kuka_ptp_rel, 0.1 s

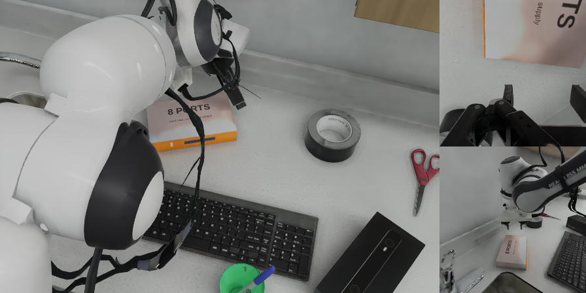R joints -10 36 10 -86 -30 127 72, 746 -90 78, 15 -32 -94, 84 54 -5, 64. Camera 76 -250 808, 57 17 -80, 28 -96 0

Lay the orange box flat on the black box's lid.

PTP_REL {A1 -0.39, A2 0.50, A3 0.22, A4 0.87, A5 0.81, A6 -0.50, A7 0.13}
GRIP(66.4)
